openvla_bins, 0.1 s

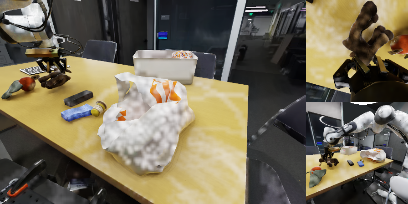R -546 -155 865, -6 77 64, -97 9 -21, 52. Camera 336, 1 -89 -46

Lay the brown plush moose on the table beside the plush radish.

128 133 130 128 128 128 36
